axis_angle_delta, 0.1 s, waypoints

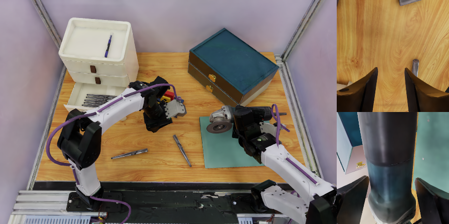R 307 -245 145, 78 -28 -57, -59 0 -81, 71. L 282 84 102, 3 -29 -96, -98 -20 3, 37. Camera -158 15 971, 50 2 -86, 1 -100 -1

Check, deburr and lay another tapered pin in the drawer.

right position: 1.0 0.4 1.4; rotation: 0.37 -0.93 0.04 4.5; gripper: 3.0
left position: -2.0 -3.5 -0.5; rotation: -0.20 0.08 -0.98 21.8; gripper: 3.8
